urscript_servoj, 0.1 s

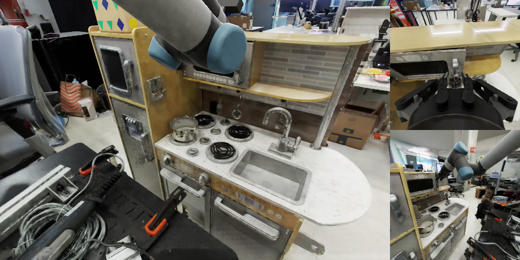R joints -193 -53 90 -177 -81 -7, 838 -10 437, 77 -1 -64, -2 -100 -1, 34. Camera 260 -327 581, 64 54 -55, 63 -77 -3
servoj([-3.3609, -0.9183, 1.5704, -3.0899, -1.4142, -0.1258])
rq_move(153)

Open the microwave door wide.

servoj([-3.3634, -0.9047, 1.5556, -3.0842, -1.4090, -0.1381])
